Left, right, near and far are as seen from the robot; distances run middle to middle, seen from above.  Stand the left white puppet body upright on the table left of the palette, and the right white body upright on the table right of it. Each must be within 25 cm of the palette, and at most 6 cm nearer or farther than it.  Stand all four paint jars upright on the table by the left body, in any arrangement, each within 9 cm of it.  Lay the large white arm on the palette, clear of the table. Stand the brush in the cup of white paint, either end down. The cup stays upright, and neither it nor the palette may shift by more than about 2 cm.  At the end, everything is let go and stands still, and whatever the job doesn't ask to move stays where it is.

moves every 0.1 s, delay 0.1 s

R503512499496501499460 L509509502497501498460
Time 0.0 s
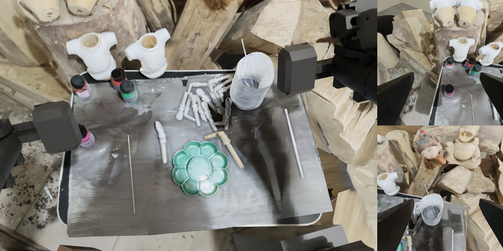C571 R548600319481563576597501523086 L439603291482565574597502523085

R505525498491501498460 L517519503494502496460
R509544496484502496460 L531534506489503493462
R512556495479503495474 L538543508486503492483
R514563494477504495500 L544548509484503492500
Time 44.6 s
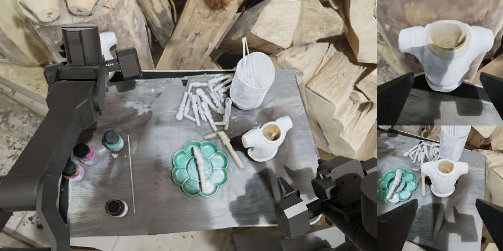C571 R549633275472570566592500540077 L449655343482571569597500526085

L497511512
L499506506
L500502502
hold
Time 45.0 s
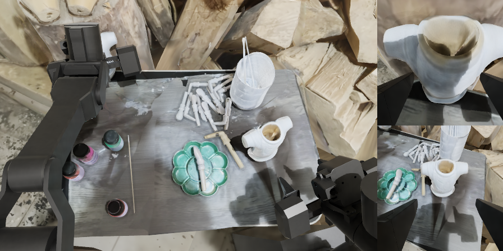C571 R549633275472570566592500540077 L449657345482570569597500526085

hold
hold
L500500500500500500460
L500500500500500500460
L500500500500500500460
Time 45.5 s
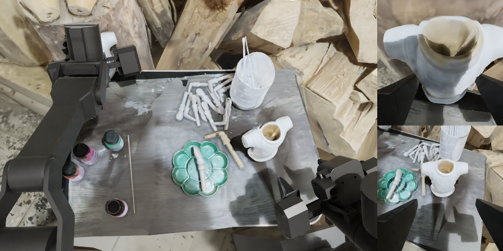C571 R549633275472570566592500540077 L449657345482570569597500526058

L500500500500500500460
L500500500500500500460
L500500500500500500460
L500489497
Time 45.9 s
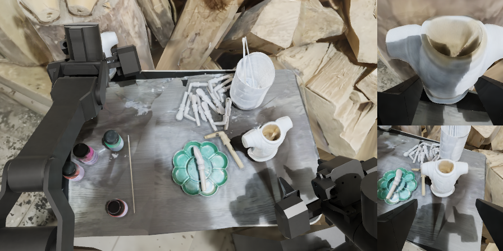C571 R549633275472570566592500540077 L449657345482571568597500526058

L501478494
L504464483
L506456473
L507463458500501500490
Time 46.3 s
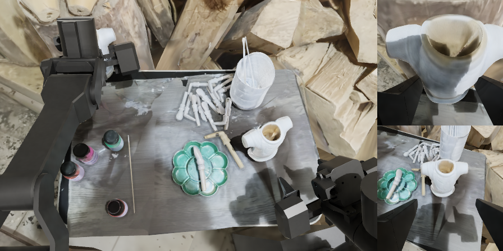C571 R549633275472570566592500540077 L450645339482571569597500525058

L508474448
L508487441499502500490
L509492440
L509495439500503500490
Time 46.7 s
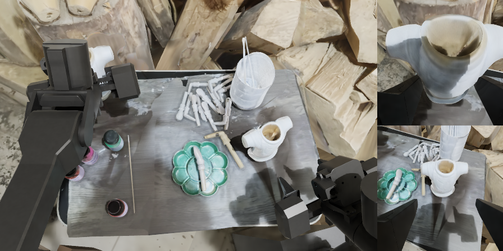C571 R549633275472570566592500540077 L453637316484571569597500523058

L509495439
L509495439500503500490
L509496439500503500490
L508508446499503500490
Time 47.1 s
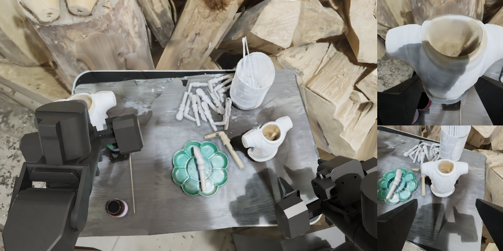C571 R549633275472570566592500540077 L456634292486571569598500519058

L507520452500503500490
L504536468
L502546482
L501539493
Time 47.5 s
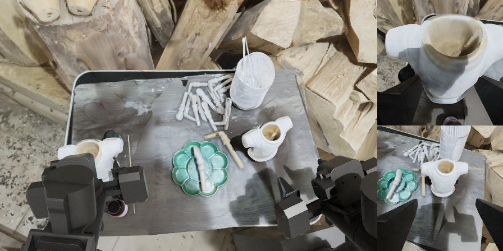C571 R549633275472570566592500540077 L458649277488571570599500517058

L500529498
L500520501
L500517500
L500508500
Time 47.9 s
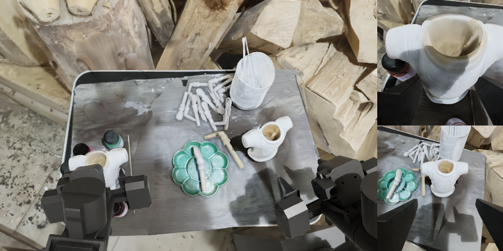C571 R549633275472570566592500540077 L458657277488570570599500517058

L500502500
hold
hold
hold
L499500500500500500519
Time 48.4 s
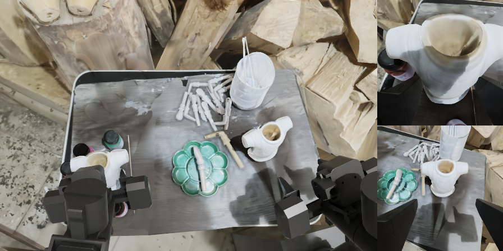C571 R549633275472570566592500540077 L458657277488570570599500517058

L499500500499500500519
L500500500499501500518
hold
hold
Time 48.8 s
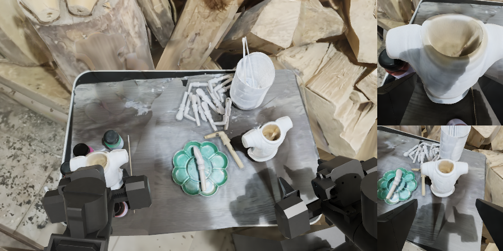C571 R549633275472570566592500540077 L458657277489571570599500516076

hold
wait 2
L501493493
L502486487
L504475476
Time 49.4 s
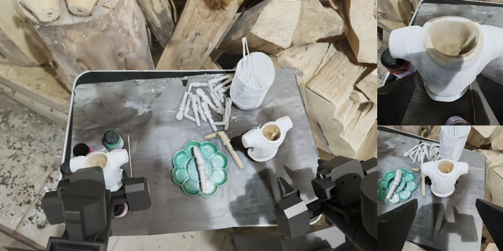C571 R549633275472570566592500540077 L459653273489571570599500516076

L505465469
L505457466
L505454466
L504463475
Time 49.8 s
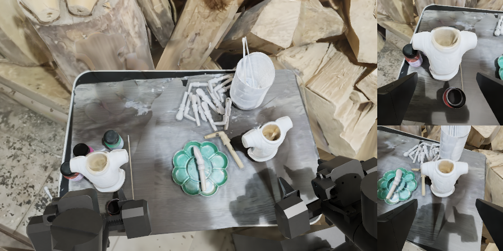C571 R549633275472570566592500540077 L461637261489571570599500516076

L503474482
L501487492
L500496497
hold
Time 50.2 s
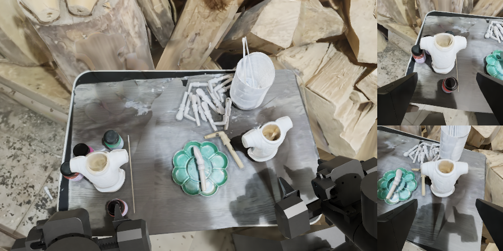C571 R549633275472570566592500540077 L461632257489571570599500516076

hold
hold
hold
hold
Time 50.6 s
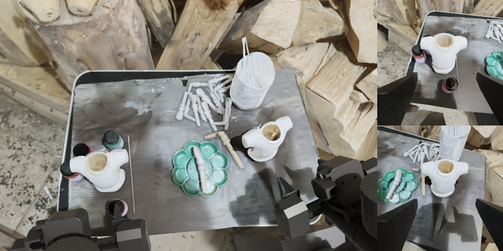C571 R549633275472570566592500540077 L461632257489571570599500516076

hold
hold
hold
hold
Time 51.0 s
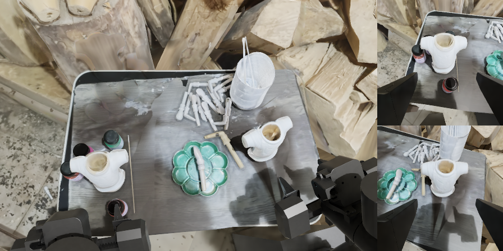C571 R549633275472570566592500540077 L461632257489571570599500516076

hold
hold
hold
hold
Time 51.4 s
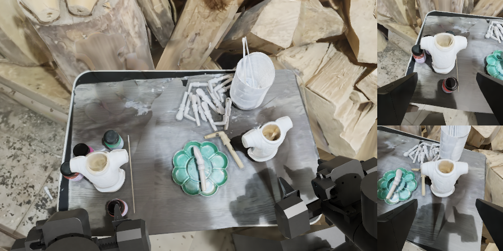C571 R549633275472570566592500540077 L461632257489571570599500516076

done
